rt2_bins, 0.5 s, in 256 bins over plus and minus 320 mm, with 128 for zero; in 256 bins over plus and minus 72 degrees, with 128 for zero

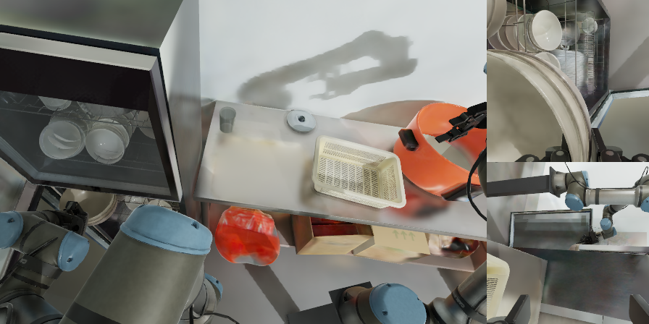R 401 -567 425, -9 94 -33, -3 33 94, 88. L 434 567 97, 37 -11 -92, -88 27 -39, 20. Camera 46 195 939, 53 -20 -82, -21 -97 10

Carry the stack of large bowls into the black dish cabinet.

0 128 128 128 128 128 128 0 139 125 125 125 121 128 255
